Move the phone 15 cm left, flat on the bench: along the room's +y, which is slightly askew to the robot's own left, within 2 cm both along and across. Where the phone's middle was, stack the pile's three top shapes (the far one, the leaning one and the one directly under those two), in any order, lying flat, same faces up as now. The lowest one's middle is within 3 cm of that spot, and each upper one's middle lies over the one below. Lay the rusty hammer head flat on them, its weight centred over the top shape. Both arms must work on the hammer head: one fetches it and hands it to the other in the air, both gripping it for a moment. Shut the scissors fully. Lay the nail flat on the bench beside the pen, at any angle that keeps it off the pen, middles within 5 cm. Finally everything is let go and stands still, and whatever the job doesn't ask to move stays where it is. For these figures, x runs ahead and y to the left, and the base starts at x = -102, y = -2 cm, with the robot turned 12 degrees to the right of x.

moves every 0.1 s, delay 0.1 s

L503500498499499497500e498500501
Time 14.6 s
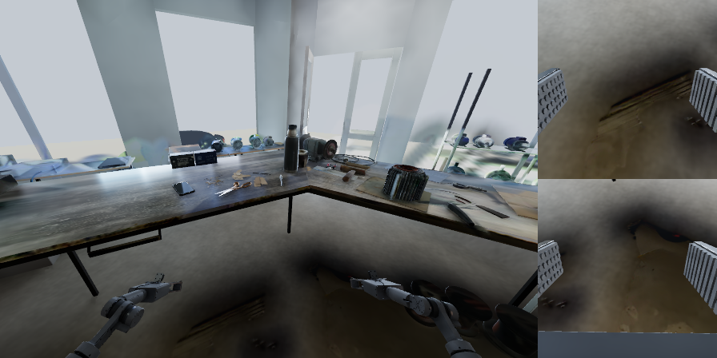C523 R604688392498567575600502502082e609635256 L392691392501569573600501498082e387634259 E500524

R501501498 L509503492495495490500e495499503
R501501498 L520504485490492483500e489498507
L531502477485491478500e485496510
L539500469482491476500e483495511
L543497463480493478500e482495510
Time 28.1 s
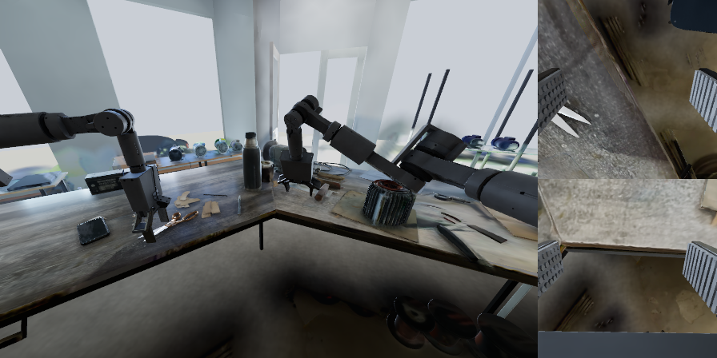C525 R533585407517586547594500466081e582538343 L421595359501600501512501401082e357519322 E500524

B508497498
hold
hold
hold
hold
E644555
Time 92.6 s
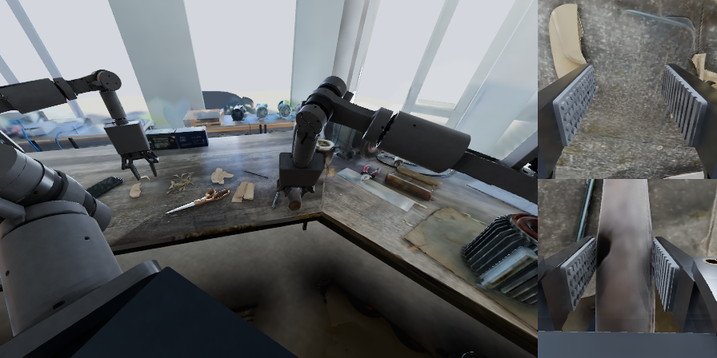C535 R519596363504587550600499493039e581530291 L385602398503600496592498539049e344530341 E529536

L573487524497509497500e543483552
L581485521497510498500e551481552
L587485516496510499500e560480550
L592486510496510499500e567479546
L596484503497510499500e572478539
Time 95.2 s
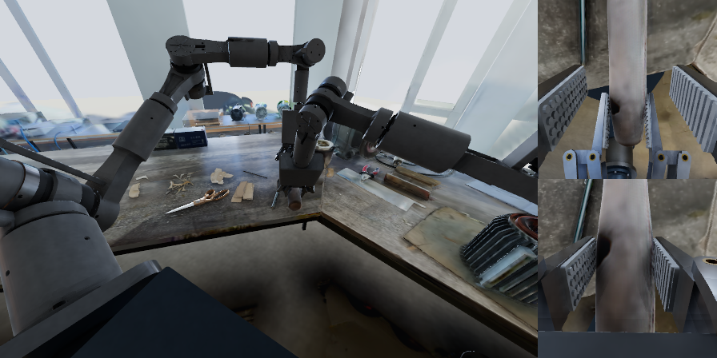C535 R519596363504587550600499493039e581530291 L520588375499598479600500492061e452505372 E529536

L501509499
L500509498
L500508499
L500506499
L500506499
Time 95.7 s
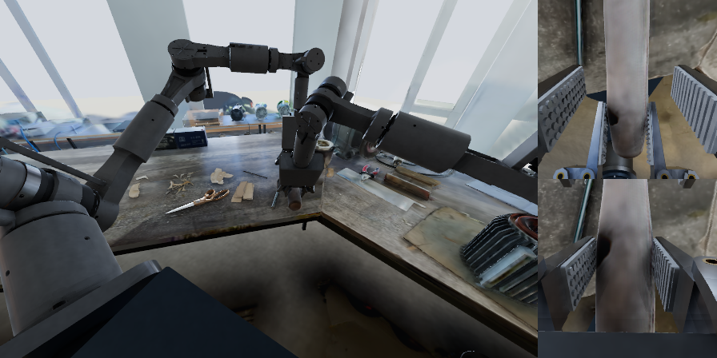C535 R519596363504587550600499493039e582530291 L521592374498598479600500493061e453506373 E529536

L500506499
L500505499
L499505499
L499505499
L500503500
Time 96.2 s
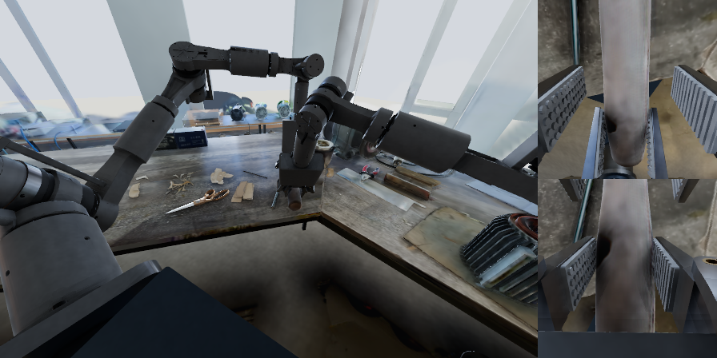C535 R519596363504587550600499493039e581530291 L521594373498598479600500492061e453507373 E529536

L500503500
L500504499
L500505499
L500505499
L499505499
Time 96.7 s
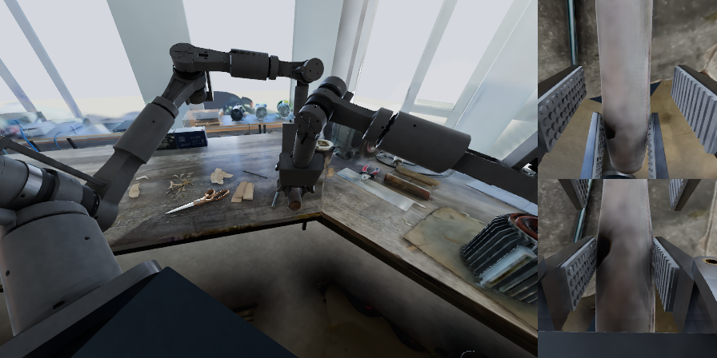C535 R519596363504587550600499493039e582530291 L521596373498598479600500492061e453508374 E529536

L499504499
L500504499
L500503499
hold
hold
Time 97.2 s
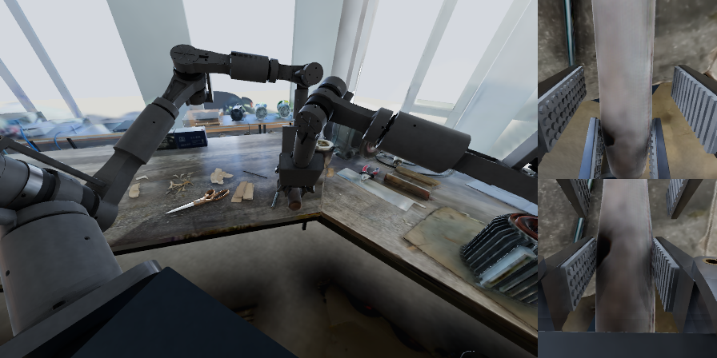C535 R519596363504587550600499493039e582530291 L521598372498598479600500492061e453508374 E529536

hold
hold
L500500500500500500460
L500500500500500500460
L500500500500500500460
L500500500500500499466
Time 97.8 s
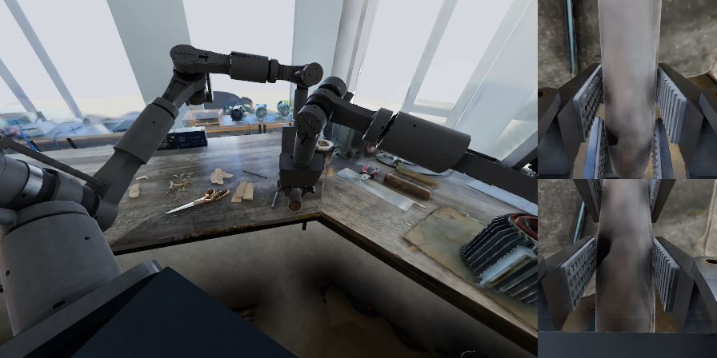C535 R520596363504587550600499493039e582530291 L520598372498598479600501492036e452508374 E529536

L500500500500500500465
L500500500500501500465
hold
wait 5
R500500500500500500527
R500500500500500500527
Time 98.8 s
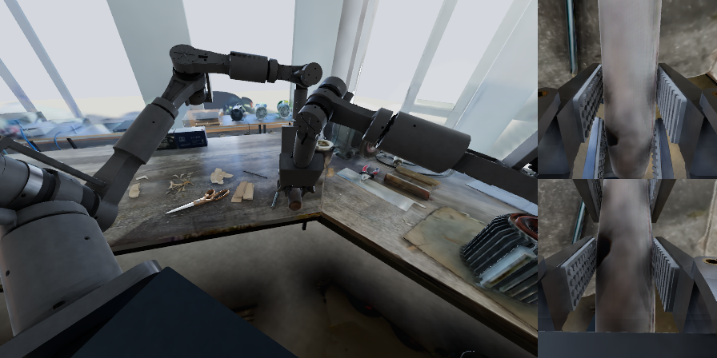C535 R520596363504587550600499493039e582530291 L520598373498598479600500492036e452508374 E529536

R500499499500500500526
R501499498499500500511
R501495496
R499491492
R500492493
